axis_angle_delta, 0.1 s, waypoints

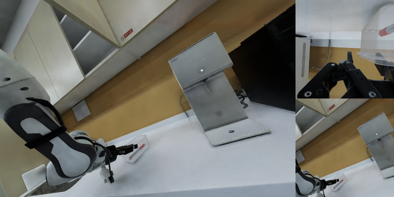R 583 129 79, 84 -40 -36, 42 91 -3, 44. Camera 137 -256 274, 93 36 3, 34 -83 -45

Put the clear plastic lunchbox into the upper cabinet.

position: 0.9 0.2 -0.3; rotation: 0.82 -0.55 0.14 1.6
